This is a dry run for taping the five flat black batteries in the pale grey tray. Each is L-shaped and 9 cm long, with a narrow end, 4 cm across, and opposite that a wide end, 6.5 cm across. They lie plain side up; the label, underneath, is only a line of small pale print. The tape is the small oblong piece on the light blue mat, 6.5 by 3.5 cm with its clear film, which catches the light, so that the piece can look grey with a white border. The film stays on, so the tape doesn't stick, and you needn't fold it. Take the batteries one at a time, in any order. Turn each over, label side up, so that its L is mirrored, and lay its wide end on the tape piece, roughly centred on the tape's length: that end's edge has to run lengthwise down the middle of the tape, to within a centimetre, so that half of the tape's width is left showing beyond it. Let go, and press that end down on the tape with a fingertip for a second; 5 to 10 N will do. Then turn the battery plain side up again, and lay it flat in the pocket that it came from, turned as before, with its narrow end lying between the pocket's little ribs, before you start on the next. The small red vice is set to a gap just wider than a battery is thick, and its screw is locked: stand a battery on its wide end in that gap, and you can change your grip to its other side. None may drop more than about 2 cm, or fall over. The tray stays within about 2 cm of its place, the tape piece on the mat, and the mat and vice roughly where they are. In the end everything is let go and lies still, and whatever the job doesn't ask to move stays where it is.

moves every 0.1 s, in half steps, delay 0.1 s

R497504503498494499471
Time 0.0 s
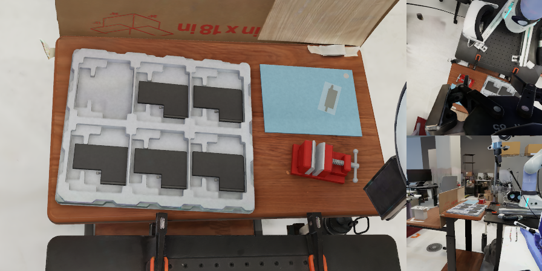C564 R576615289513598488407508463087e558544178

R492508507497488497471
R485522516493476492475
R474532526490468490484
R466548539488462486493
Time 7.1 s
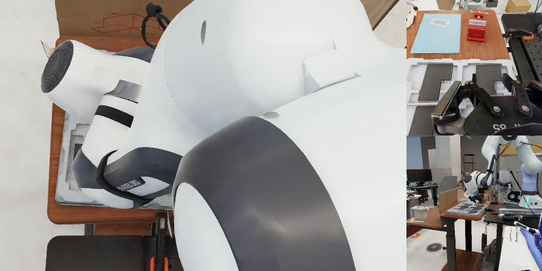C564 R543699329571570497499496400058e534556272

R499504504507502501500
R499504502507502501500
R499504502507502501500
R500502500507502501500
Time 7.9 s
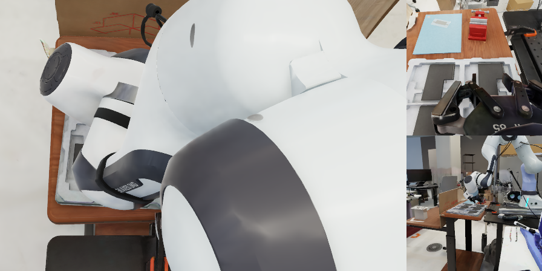C564 R543700330571570499498500400058e533556272

R503498497
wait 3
R500500500
R500502500
R500510500
R500518500
R500526500
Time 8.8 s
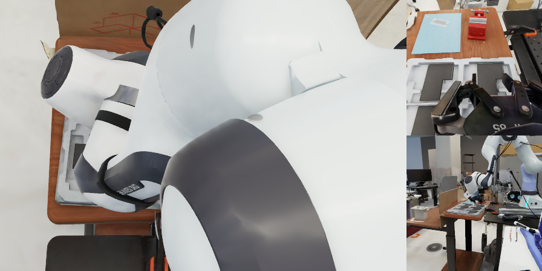C564 R543701330571570499498500400058e533556272

R500532500
R499534502
R499530502
R498528506
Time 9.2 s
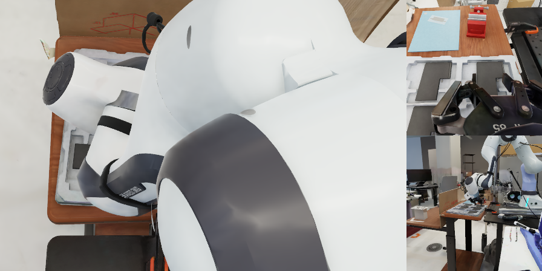C564 R543704329571571499499500400058e532557273

R497526507
R497526510
R496524512
R496522512
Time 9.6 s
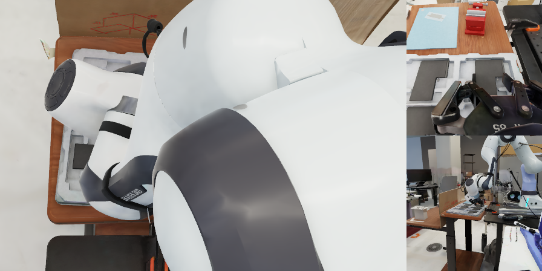C564 R543706328571571499499500400058e532559274

R496518512
R496514512
R496512512
R496510512
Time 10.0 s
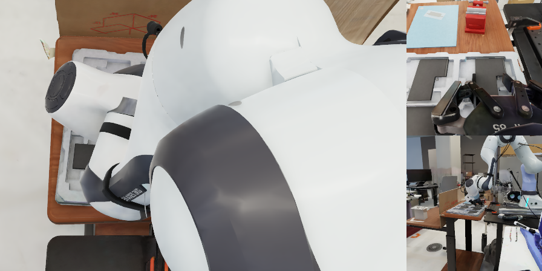C564 R543708328571571499499500400058e532560275

R497510510
R497510507
R498510506
R497510503
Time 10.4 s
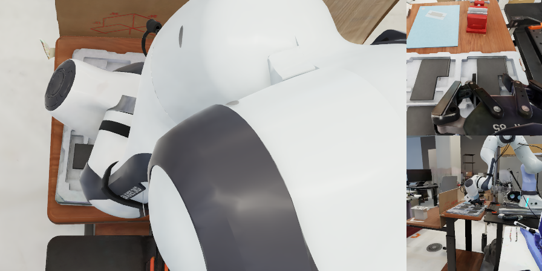C564 R543708329571571499499500400058e532560275

R497510503
R499510502
R499510502
R499510502
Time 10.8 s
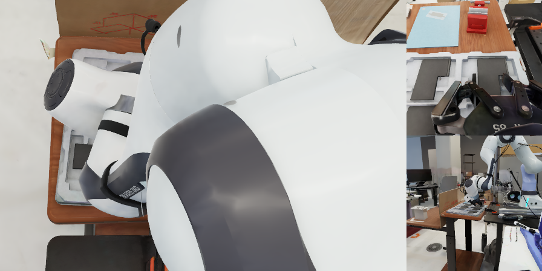C564 R543708330571570499499500400058e531560275

R499510502
R499510502
R499510502
R499510502
R499502502497500500460
R499494502497500500460
R497496500497500500460
R498498499497500500460
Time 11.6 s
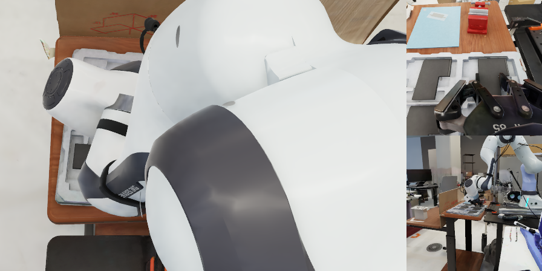C564 R543707330571570500499501400044e531560275

R498498499497500500460
R498498499497500500460
R498494499497500500460
R498490499
